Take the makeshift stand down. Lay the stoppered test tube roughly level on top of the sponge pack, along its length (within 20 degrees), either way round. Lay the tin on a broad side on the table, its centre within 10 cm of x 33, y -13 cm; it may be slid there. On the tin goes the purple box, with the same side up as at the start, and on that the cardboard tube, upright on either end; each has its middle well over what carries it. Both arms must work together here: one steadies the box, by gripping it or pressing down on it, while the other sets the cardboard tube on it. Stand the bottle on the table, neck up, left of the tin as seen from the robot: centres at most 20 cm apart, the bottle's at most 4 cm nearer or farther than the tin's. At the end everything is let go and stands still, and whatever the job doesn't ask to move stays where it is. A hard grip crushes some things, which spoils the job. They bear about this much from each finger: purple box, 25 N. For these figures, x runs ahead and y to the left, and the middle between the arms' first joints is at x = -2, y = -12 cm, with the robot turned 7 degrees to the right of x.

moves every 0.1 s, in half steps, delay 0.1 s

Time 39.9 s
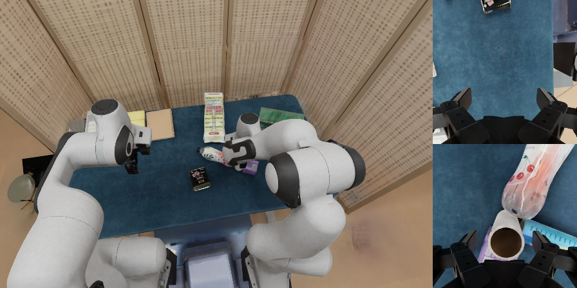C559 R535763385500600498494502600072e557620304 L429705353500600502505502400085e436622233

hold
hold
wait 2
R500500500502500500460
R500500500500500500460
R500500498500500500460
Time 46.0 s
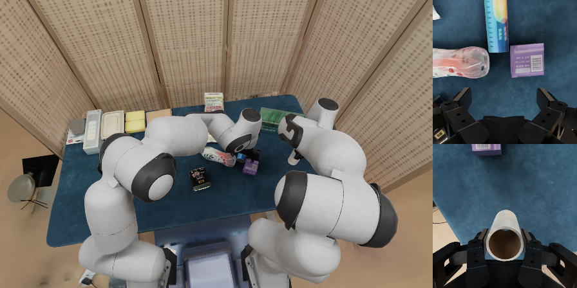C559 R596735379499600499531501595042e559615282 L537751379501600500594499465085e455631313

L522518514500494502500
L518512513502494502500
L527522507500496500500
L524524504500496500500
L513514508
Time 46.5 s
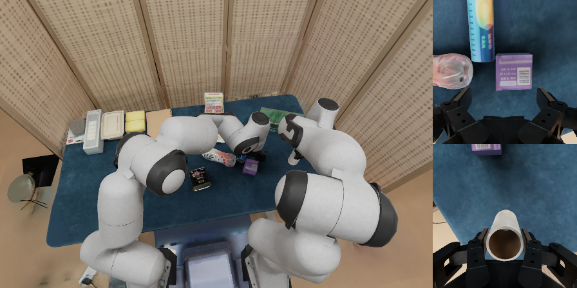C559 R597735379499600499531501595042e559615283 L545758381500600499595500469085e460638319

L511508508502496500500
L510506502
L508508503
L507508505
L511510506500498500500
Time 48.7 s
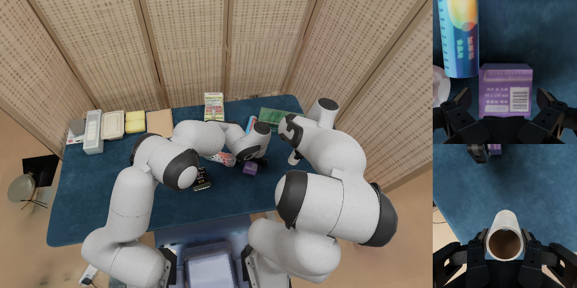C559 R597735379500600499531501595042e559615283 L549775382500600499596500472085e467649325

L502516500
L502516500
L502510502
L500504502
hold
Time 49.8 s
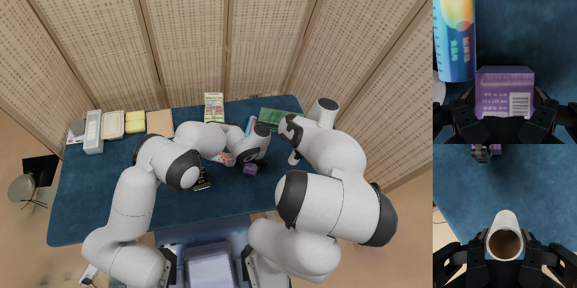C559 R597735379500600499531501595042e559615283 L549778382500600500596500472068e468650326

hold
hold
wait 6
L500488498
L500476498
L499442494
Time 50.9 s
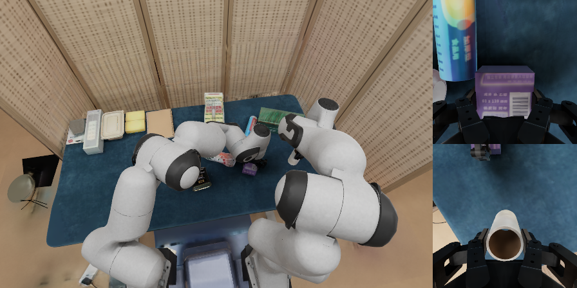C559 R597735379500600499531501595042e559615283 L549777382500600500596500472062e467649325

L500418488
L491404482498504500500
L483408481498508500500
L464438484498516500500
L452460484498524500500
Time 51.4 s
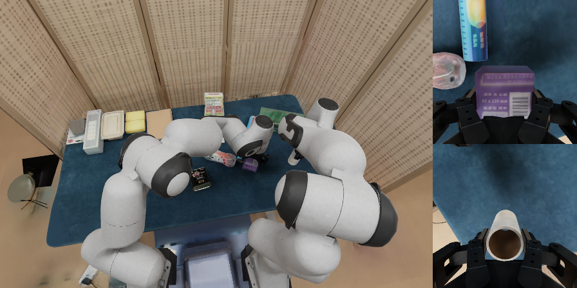C559 R597735379500600499531501595042e560615283 L546757379499600500595501467062e462638317

L440486484498532498500
L436494485498536498500
L461496489500520498500
L463496490500520498500
L453494488500534498500
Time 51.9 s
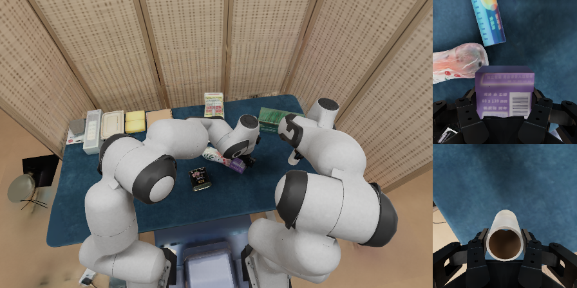C559 R597735379500600499531501595042e560615283 L532755375499600500584501445062e454630311

L455496490500522498500
L454494494500520498500
L456496486498532498500
L461496489498520500500
L454494494500520498500
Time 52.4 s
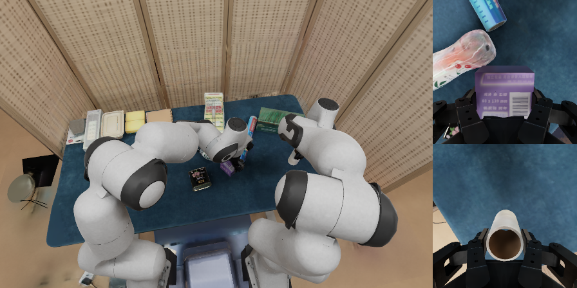C559 R597735379500600499531501595042e560615283 L519754372499600500568500426062e449625306

L455496488500534498500
L461496489500522498500
L454496494500520498500
L455496488500532500500
L459496491500520498500
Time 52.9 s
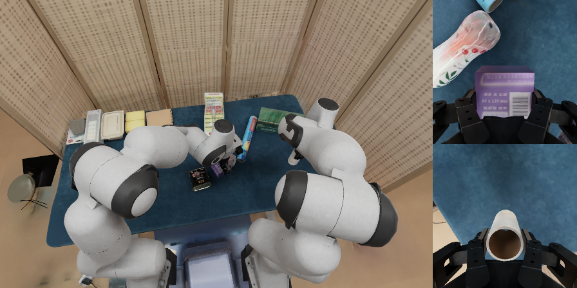C559 R597735379500600499531501595042e560615283 L508755370499600500548500412062e446622300

L454494494500520498500
L455498488498534498500
L461496491500522500500
L454494494502520498500
L457498489500532498500
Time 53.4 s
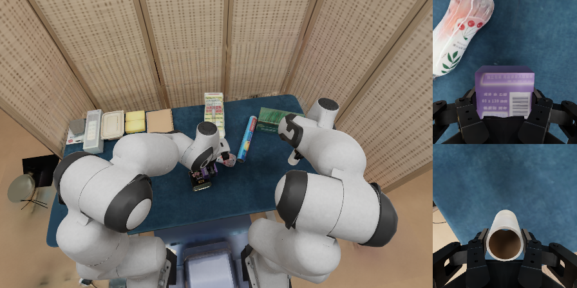C559 R597735379500600499531501595042e560615283 L495754368500600500528500404062e443619292

L461498491498520498500
L466508496500514498500
L480516497500520500500
L478516496500514500500
L485518504502506498500
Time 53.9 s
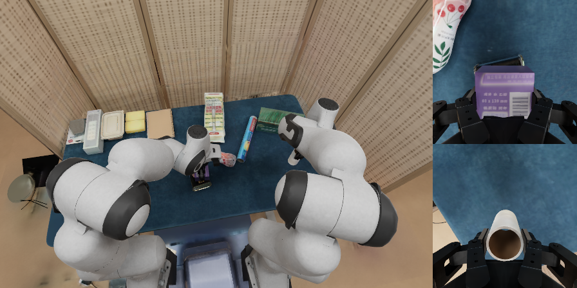C559 R597735379500600499531501595042e560615283 L486757365500600499509499400062e443618289

L499520504
L500526502500504500500
L499520504
L503512507
L503510505
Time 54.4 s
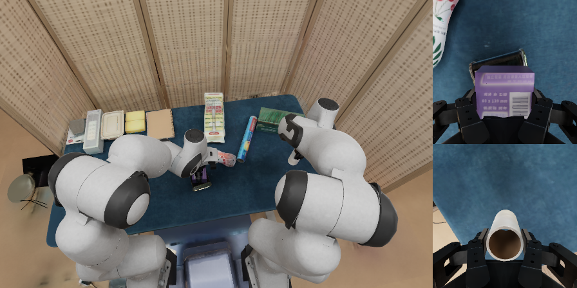C559 R597735379500600499531501595042e560615283 L484762365500600499506499400062e442619294

L504514503
L503512505
L503508505
L503504505
L503502505
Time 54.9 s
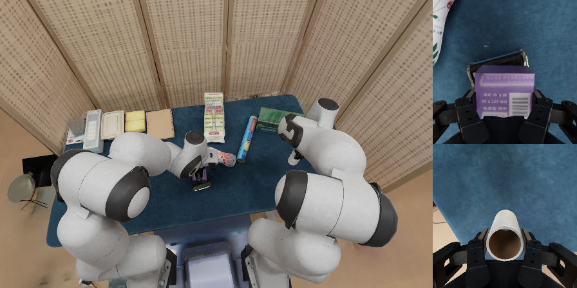C559 R597735379500600499531501595042e560615283 L484765365500600499506499400062e441620296

L503502505
L504500503
L504500503
L504500503
hold
hold
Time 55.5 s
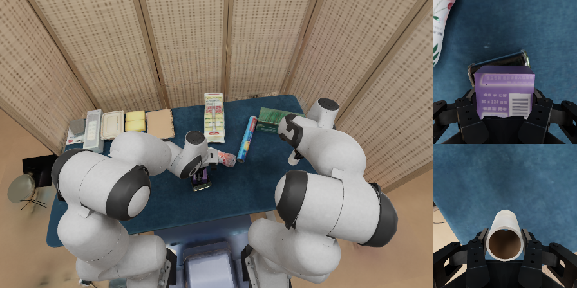C559 R597735379500600499531501595042e559615283 L485765365500600499506499400062e441620297

hold
hold
R488500498 L500500500500500500512
R478498496 L500500500500500500512
R450496493500496500490 L500498500500500500509
R433494490502492500490
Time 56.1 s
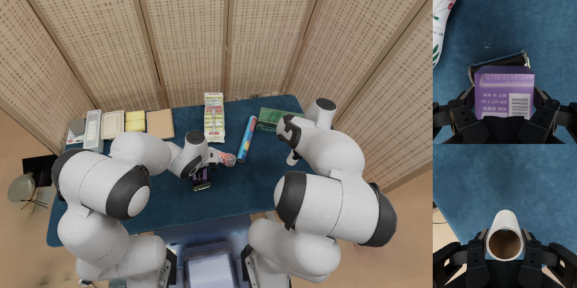C559 R594735379500600499530501595042e559615282 L485765365500600500506500400074e441620297

R445496490
R449494491500496500490 L500484500501500494500
R444494492500494500490 L500470500502500490500
R422494491500492500490 L498460498502500490500
R423494487500494500490 L497464493500500486500
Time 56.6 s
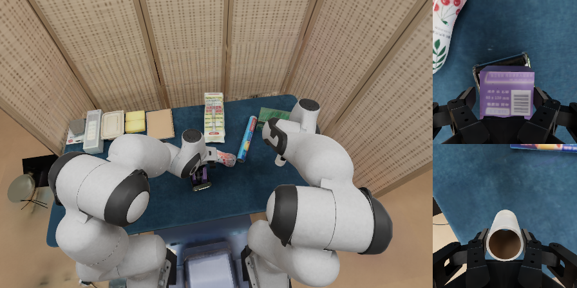C559 R578734377500600499524501597042e554614277 L485761366504600501507500400074e441619293

R431494486500494502490 L499466496500500478500
R431494490500492502490 L494466497500500474500
R427494487502492500490 L494480497500502474500
R427494487500494500490 L497494495500502474500
R429494488500494502490 L492504499502500474500
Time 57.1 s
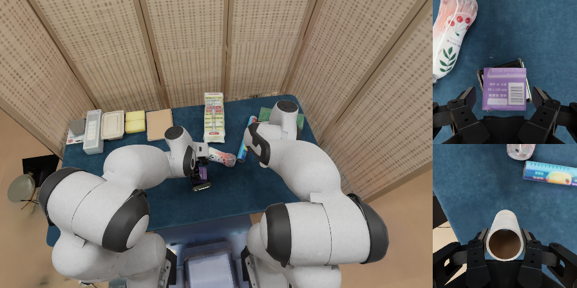C559 R559733375500600499517501598042e551615270 L484754365523597501506500400074e443616283

R431494490500494502490 L492502499502500474500
R429494490500492502490 L496498497502500474500
R427494487500492500490 L494498497502502474500
R427494489500494500490 L492500499502502474500
R429492490500494500490 L494500499502500474500
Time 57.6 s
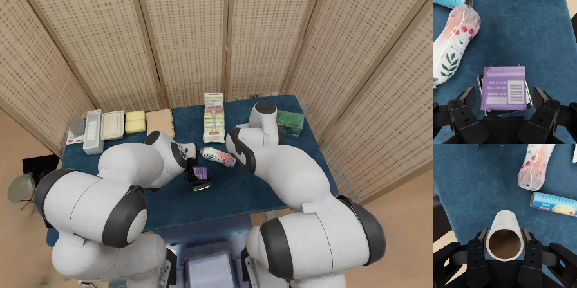C559 R541732372500600499510501599042e549615267 L482754365545589502506500400074e441616283

R429492490500492502490 L494500501502500474500
R429494490500492502490 L494500501502500474500
R429494490500494502490 L494498501502500474500
R427494489500494500490 L491500503502500474500
R428494492500494500490 L494500501502500474500
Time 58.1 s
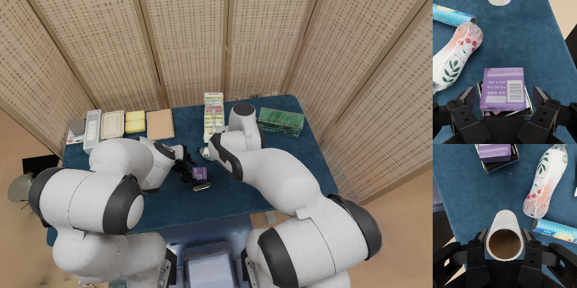C559 R523730370500600499503501600042e548615266 L481754365564577504506500400074e438617287

R429496490500492500490 L494500501502500474500
R435496491498492502490 L493498503502500476500
R458496495 L495498503503500484500
R468496498 L499500504502500486500
R468498497500498500490 L502502500503500484500
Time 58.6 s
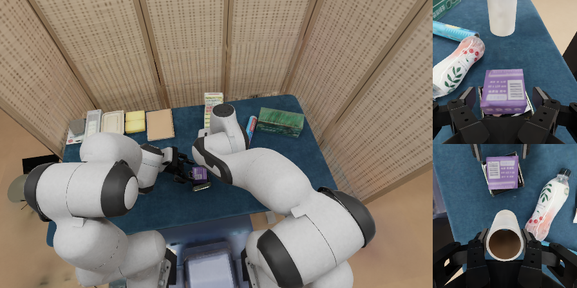C559 R508729368500600499498501600042e548615268 L479754365577563505506500400074e433618293

R463498494500496500490 L500504500501500482500
R472496495 L495504503500500486500
R482496499500498500490 L499500504502500490500
R482498499 L502500502501500492500
R488500498
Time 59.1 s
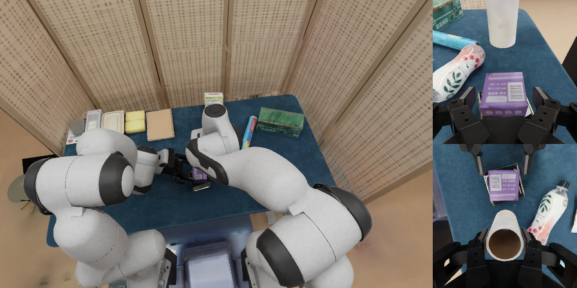C559 R501729367500600499496501600042e547615270 L479754365584554505506499400074e430620298

R490498498500498500490 L500502500501500494500
R488498498 L500500502501500492500
R482498497 L500502502502500488500
R484500497 L497504504502498488500
R494498501 L501502504501498494500
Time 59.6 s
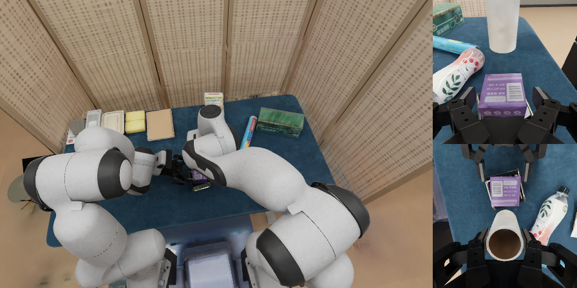C559 R498729366500600500495500600042e547615270 L479755365588548505506499400074e428622301

hold
hold
hold
hold
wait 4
R484504499 L498502498500500500474
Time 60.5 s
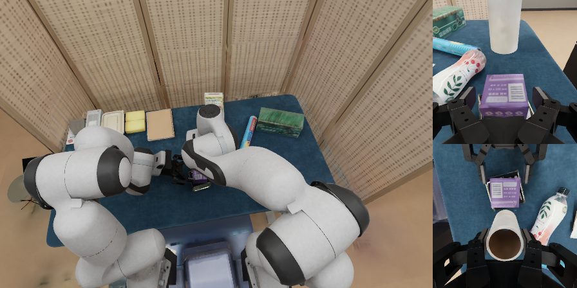C559 R497729366500600500495500600042e547615271 L479755365588547506507499400074e427622302

R468510497 L498502500500502500474
R458514497 L500504500502502500478
R464514498 L500504500500502500487
R471510501 L500506500
R476508500 L500504502
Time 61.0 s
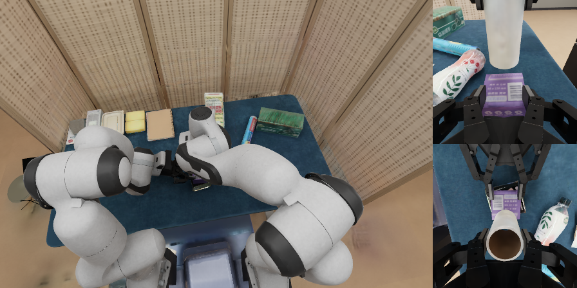C559 R490731365500600499495501600042e546615275 L479756365588547505506500400048e427622303

R480508501
R488506500
R492508501 L500504500
R494510501
R492514501
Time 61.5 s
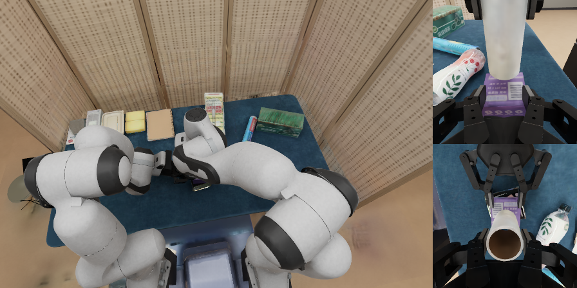C559 R486733365500600499495501600042e546615278 L479756365588547505506500400048e427623303

R492516501 L498502500
R494510499
hold
hold
hold
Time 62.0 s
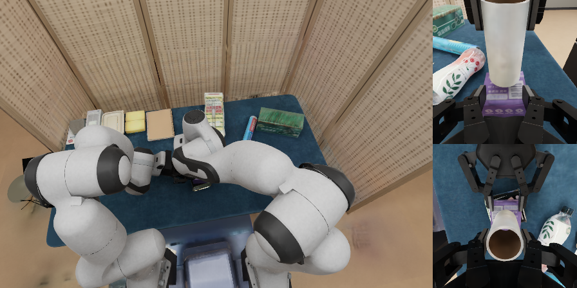C559 R485735365500600499495501600042e546616281 L479756365588547505506500400048e427623304

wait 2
L500502500
L500506500
L500510500
L502508502
L502508502
L502508502
L500510502
L500510502
L500508502
L500508502
L500506502
L500506502
L500506502
L500506502
L500508502
R500506500 L500508502
R500512500 L500508502
R500514500 L500508502
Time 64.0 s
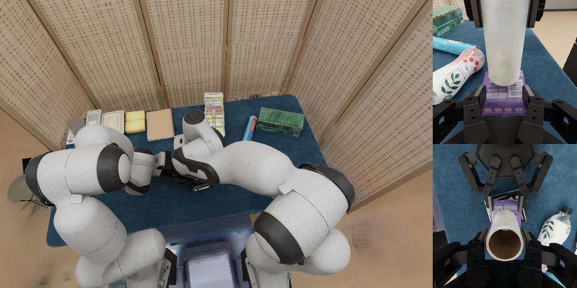C559 R485736365500600500495500600042e546616280 L479757365589546504505499400048e426624305

R500514502 L500510502
R499514504 L500510502
R500514502 L500510502
R500514502 L500510502
R500514502 L500508502
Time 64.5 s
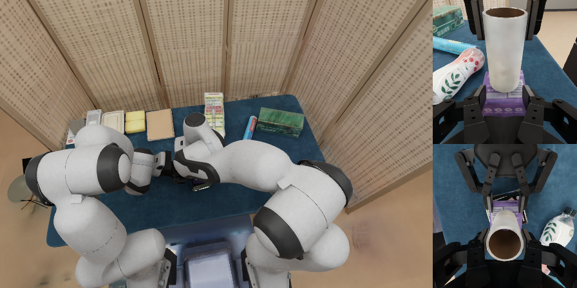C559 R485739365500600499495501600042e546616283 L479757365589546504505499400048e426624305

R498514502 L500508502
R500510502 L500508502
R500504502 L500508502
L500508502
L500508502
L500510502
L500510500
R500500500 L500510500
L500510500
L500510500
L500508500
R500500500500500500526 L500508500
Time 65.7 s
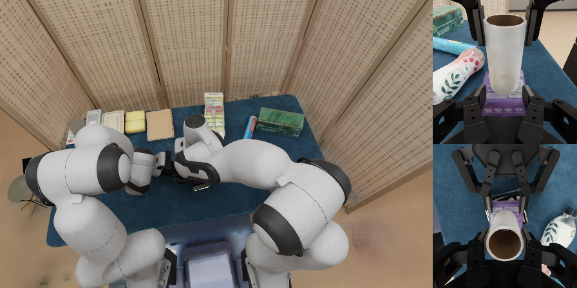C559 R485740365500600499495501600042e546616284 L479757365589546504505499400048e426624305

R500500500500500500526 L500508500
R500498500500500500526 L500508500
R500498500500500500520 L500508500
R500476500500500500512 L500508500
R500454500 L500508500
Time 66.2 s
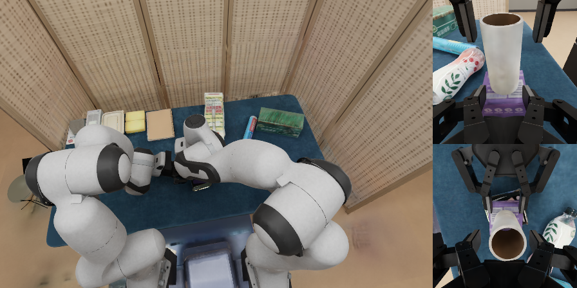C559 R485740365500600500495500600066e546616283 L479757365589546504505499400048e426624305

R512422500 L500508500
R522408500 L500508500
R536428502 L500508500
R540456503 L500508500
R524490502 L500508500
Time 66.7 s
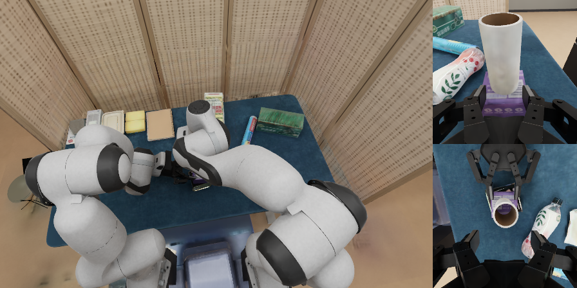C559 R490722366500600500495500600068e547615271 L479757365589546504505499400048e426624305

R508498499 L500508500
R497500495 L500508500
R496498497 L500508500
L500508500
L500508500
L500510500
L500510500
L500510500
L500510500
L500510500
L500510500
R508500499 L496496501502500502537
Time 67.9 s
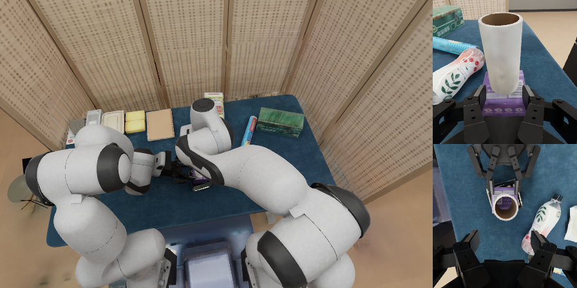C559 R492722367500600500495500600068e547615269 L479757365589546505505499400048e426623304

R516498499 L492482501502500502537
R525498496 L472462497500500502533
R525496494 L456446494498500500525
R521498496 L454450496500500500516
R531496495 L455458502500502502507
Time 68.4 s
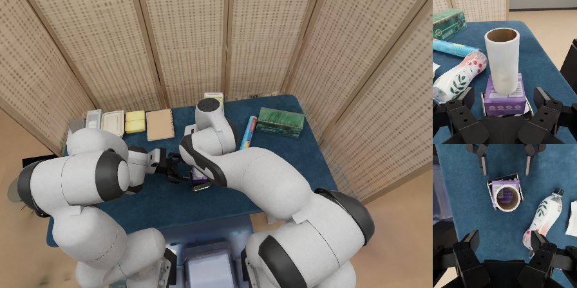C559 R497721366500600500495500600068e548615266 L473750365588547505506500400081e427620298

R542496493 L454462510499504506500
R538494494 L459468513499504506500
R544492491 L478478533502510514500
R556492491 L497488552502516525500
R546496494 L502490549501510518500
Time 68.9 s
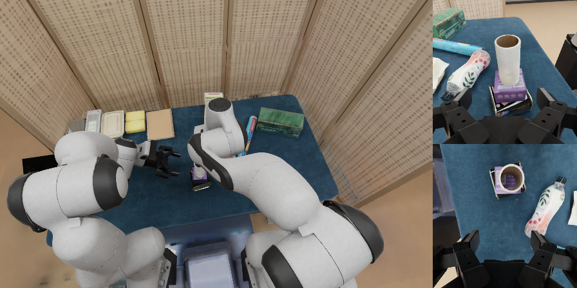C559 R507719365500600499495501600068e550616261 L464742370584554501500502400085e428618292

R540494493 L500490547501510516500
R546494492 L496500548503514521500
R550494492 L503492555503512521500
R552494493 L511488557503512521500
R552494493 L499498553504514525500
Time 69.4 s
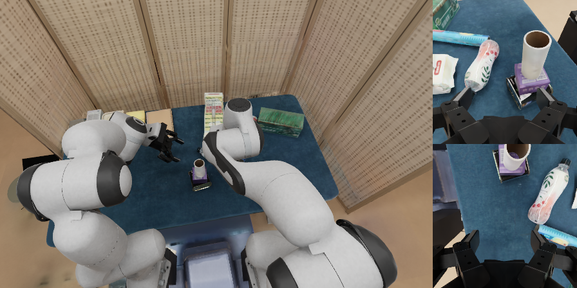C559 R519717363499600499495500600068e552617253 L465740383573568494488504401085e429620296

R550494494 L501492553503512521500
R554492493 L522496550501512518500
R556494491 L527510543502514523500
R550494494 L526504539501508518500
R539494495 L540508525500504512500
